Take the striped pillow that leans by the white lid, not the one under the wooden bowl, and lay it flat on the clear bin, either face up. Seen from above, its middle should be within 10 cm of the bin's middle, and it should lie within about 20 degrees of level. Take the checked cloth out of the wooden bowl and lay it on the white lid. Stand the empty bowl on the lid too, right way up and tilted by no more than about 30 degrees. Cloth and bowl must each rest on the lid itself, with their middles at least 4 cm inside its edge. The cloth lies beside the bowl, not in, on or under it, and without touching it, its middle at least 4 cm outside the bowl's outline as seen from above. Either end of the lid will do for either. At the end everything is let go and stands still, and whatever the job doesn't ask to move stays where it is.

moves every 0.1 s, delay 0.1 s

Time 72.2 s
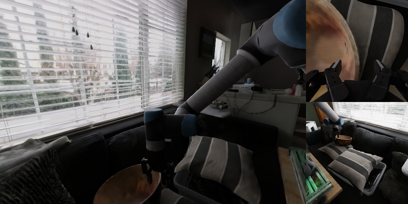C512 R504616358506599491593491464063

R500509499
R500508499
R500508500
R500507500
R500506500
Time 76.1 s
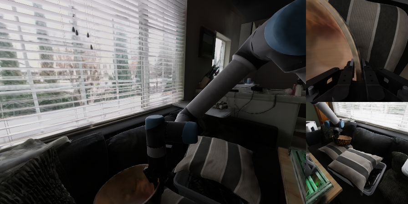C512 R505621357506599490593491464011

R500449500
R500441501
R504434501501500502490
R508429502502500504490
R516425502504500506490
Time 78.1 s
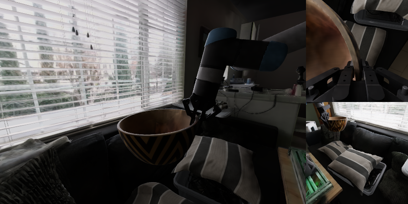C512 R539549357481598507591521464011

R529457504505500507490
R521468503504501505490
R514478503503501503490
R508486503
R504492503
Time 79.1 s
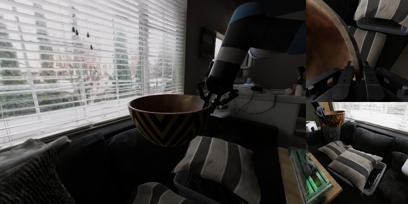C512 R548536358475596513589528465011

R499499501
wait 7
R496499505
R488495522499503500490
R476490549499508501490
R463485584499513501490
R454482624499519501490
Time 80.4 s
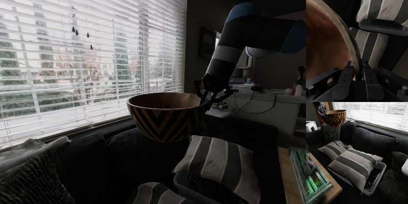C512 R543534365474596514587529461011

R462486607499516500490
R464487639499520500490
R476492607499515500490
R480494645499519500490
R488498614499515500490
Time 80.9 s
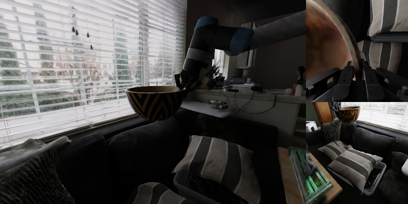C512 R532529401476596518578530446011

R496501658499520501490
R501503625499516501490
R516509670499521501490
R517509634499517501490
R516508601499513500490
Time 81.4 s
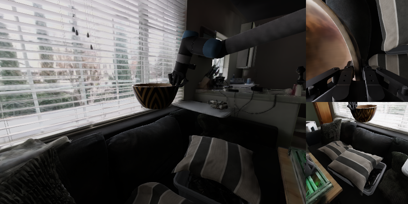C512 R531529445479595521566530432011

R536515637499517500490
R531513607499513500490
R560523659499520501490
R552520627499516501490
R543517596499512501490
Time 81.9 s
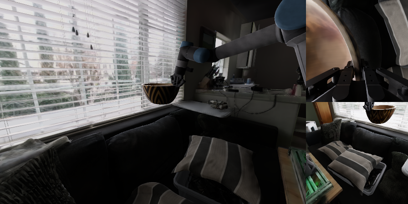C512 R541533483482595524554530421011

R570526626499517501490
R558522597499513500490
R595534637499519501490
R579529607499515500490
R562523580499511500490
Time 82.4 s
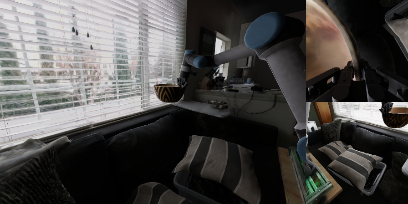C512 R557538514484595527542531415011

R590532598499514501490
R572526574499511501490
R607538597500516501490
R586531575500513501490
R609539585500515501490
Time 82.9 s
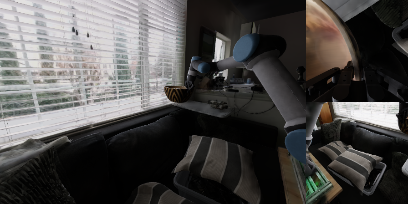C512 R585547544488595529528531409011

R585530562500511501490
R597534564499512501490
R596534558499512501490
R584530547499510500490
R562523533499508500490
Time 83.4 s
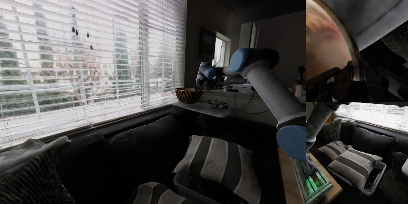C512 R612556564490595530516532406011

R539516519499505500490
R521510509
R510507504
R505505501
R503505500
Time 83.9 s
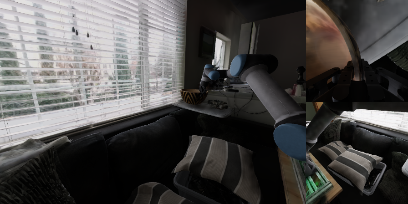C512 R621559569492595531512531406011

R502504500
R501503500
hold
hold
hold
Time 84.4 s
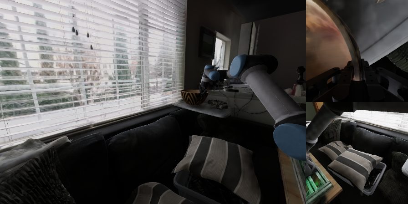C512 R622560569492595530511531405011

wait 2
R499500500
R499501500
R500502500
R500503500
R500504500
R500505499
R500505499
R500506499
R500506499
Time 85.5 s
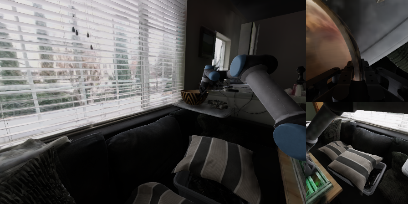C512 R622561569492595530511531406011

R500506499
R500506500
R500507500
R500507500
R500507499
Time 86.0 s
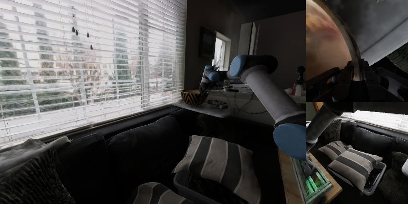C512 R622562569492595530511531406011

R500507499
R500507499
R500507499
R500507499
R500507499
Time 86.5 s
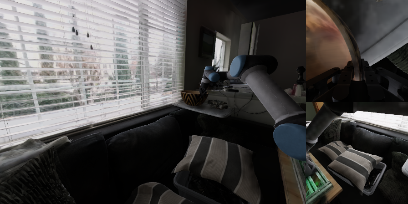C512 R622563569492595530511531406011

R500507499
R500507499
R500507499
R500507500
R500507500
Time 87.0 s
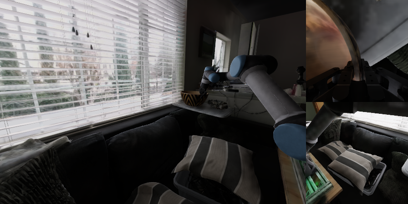C512 R622565569492595530511531406011

R500507500
R500507499
R500507499
R500507499
R500507499
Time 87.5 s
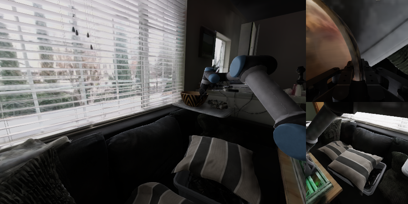C512 R622566569492595530511531406011

R500507499
R500507499
R500507499
R500507499
R500507499
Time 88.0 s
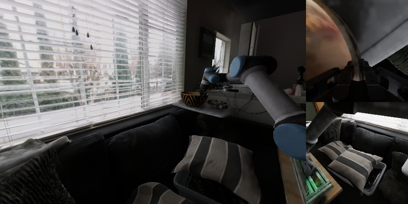C512 R622567569492595530511531406011

R500508499
R500508499
R500509499
R500509499
R500509499
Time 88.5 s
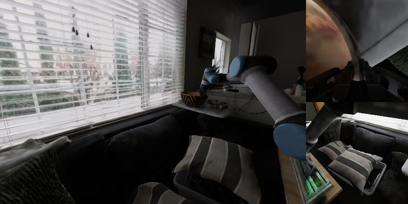C512 R622568569492595531511531406011

R500510498
R500510498
R500500500500500500490
hold
hold
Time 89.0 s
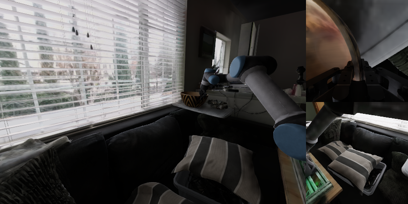C512 R622568569492595531511532406011

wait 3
R500500499500500500537
R500500499500500500537
R500500499500500500537
R500500500500500500537
R500500500500500500526
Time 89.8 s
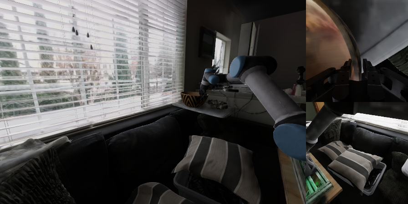C512 R622568569492595531511532406029

R500499500500500500512
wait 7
R501493498
R501487496
R502474492
R503464488
